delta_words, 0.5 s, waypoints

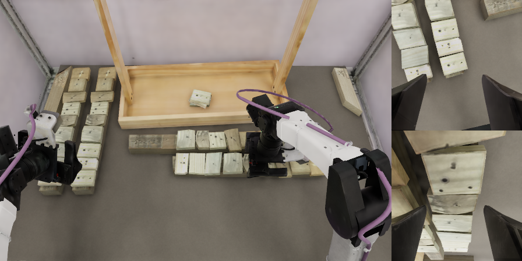R 157 810 367, 5 100 1, -2 1 -100, 80. L -334 681 312, 18 69 70, 97 -1 -25, 80. Camera 875, -1 86 51, 100 1 0

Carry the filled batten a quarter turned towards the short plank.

R left 1 down 20 near 2 tipaway 0 open 1 L up 2 away 1 tipaway 0 open 1
